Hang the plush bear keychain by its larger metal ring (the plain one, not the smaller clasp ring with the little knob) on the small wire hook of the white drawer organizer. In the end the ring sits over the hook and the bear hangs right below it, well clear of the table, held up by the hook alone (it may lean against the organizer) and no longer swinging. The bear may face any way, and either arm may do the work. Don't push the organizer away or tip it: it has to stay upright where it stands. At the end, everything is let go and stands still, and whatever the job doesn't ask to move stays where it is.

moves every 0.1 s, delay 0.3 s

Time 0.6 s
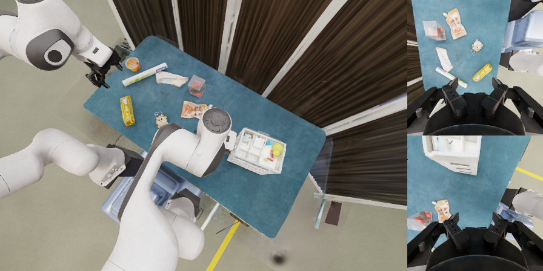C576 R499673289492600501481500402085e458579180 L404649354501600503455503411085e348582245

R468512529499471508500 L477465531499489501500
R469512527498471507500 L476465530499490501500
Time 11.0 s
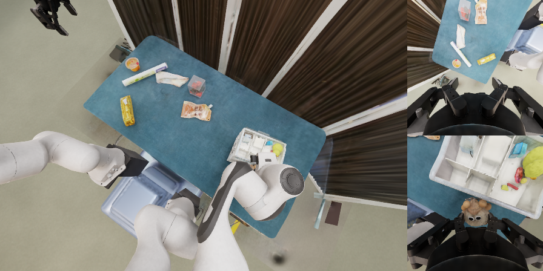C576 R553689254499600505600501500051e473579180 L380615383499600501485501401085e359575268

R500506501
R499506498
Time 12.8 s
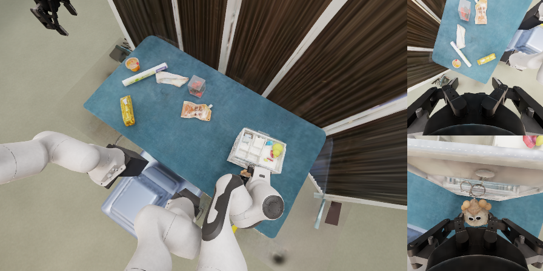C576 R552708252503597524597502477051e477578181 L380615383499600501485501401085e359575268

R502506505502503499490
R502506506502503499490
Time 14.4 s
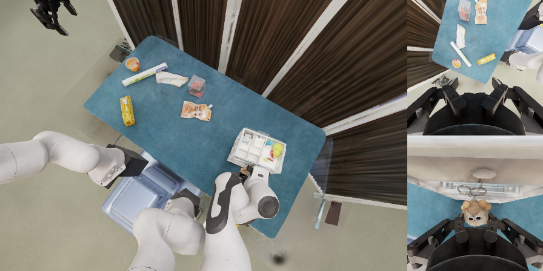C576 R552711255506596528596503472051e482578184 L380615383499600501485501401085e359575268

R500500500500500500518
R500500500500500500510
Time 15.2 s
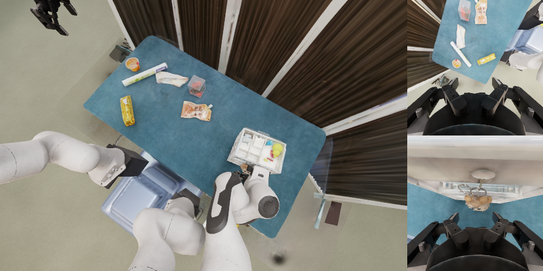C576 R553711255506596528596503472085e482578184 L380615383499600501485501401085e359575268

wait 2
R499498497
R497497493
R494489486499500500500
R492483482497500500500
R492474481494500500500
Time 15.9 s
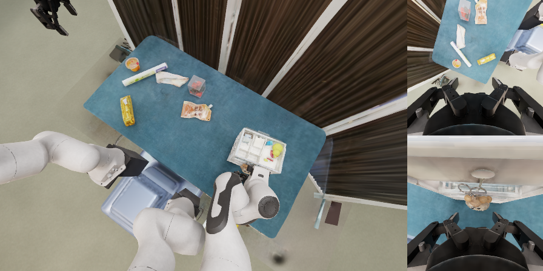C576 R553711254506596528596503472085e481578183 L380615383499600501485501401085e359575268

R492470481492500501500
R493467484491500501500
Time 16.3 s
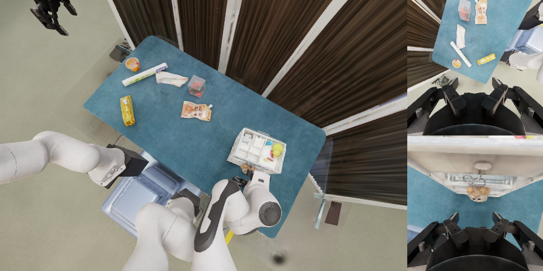C576 R550703247505597523596502472085e469580175 L380615383499600501485501401085e359575268

R497482492496500500500
R499493496
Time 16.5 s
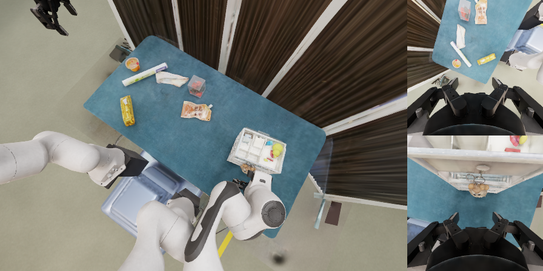C576 R549696244504598517596501472085e462582171 L380615383499600501485501401085e359575268

R500497498e499503495
Re500502495
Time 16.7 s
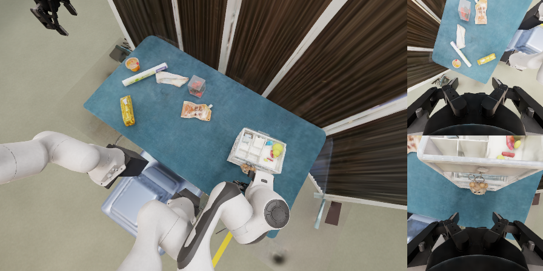C576 R548691242504599514596500472085e458584169 L380615383499600501485501401085e359575268

hold
hold
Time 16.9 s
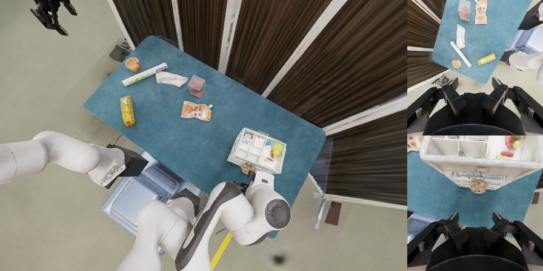C576 R548690242504599513596500472085e457584168 L380615383499600501485501401085e359575268

hold
hold
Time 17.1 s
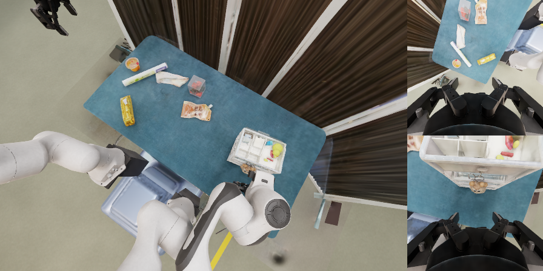C576 R548690242504599513596500472085e457585168 L380615383499600501485501401085e359575268

hold
hold
hold
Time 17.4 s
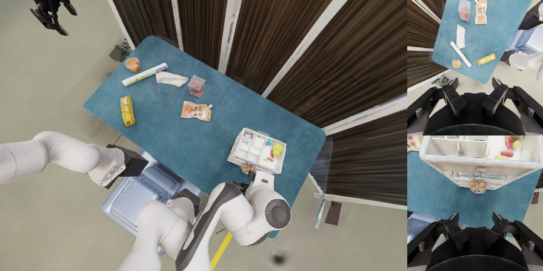C576 R548690242504599512596500472085e457585168 L380615383499600501485501401085e359575268

hold
hold
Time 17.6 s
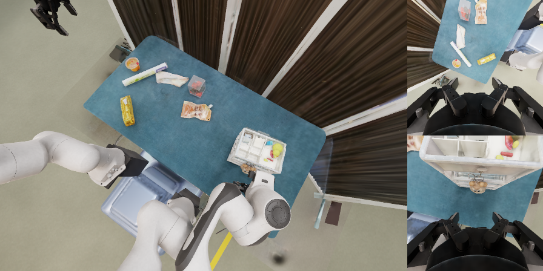C576 R548690242504599512596500472085e457585167 L380615383499600501485501401085e359575268

hold
hold
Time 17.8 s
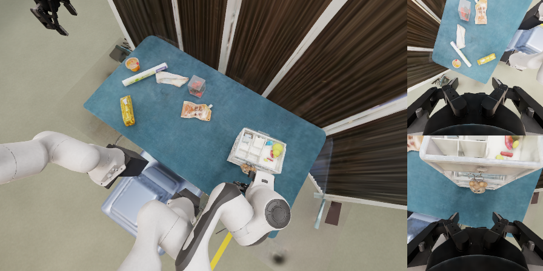C576 R548690242504599512596499472085e457585167 L380615383499600501485501401085e359575268

hold
hold
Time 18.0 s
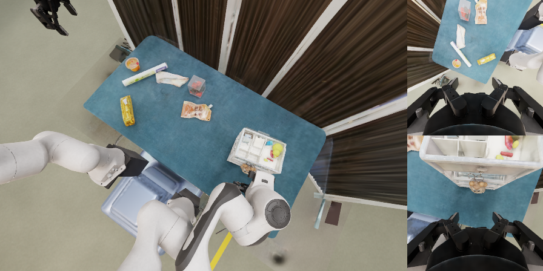C576 R548690242504599512596499472085e457585167 L380615383499600501485501401085e359575268

hold
hold
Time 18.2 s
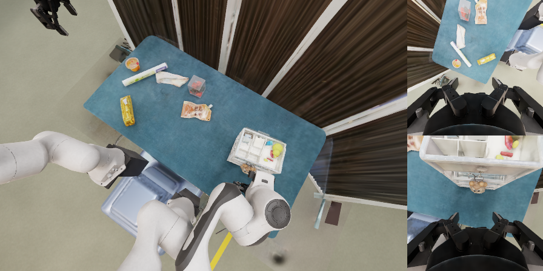C576 R548690242504599512596499472085e457585167 L380615383499600501485501401085e359575268

done
